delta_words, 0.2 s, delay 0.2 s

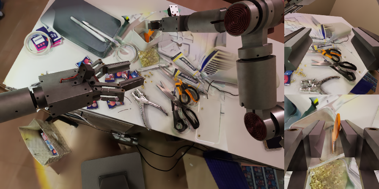R 134 536 410, -29 81 52, 94 15 29, 19. L 42 401 163, 88 25 40, 47 -43 -77, 53. Camera 640, 15 95 26, 99 -16 0

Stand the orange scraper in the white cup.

R right 1 up 4 tipaway 0 open 9 L right 0 open 2
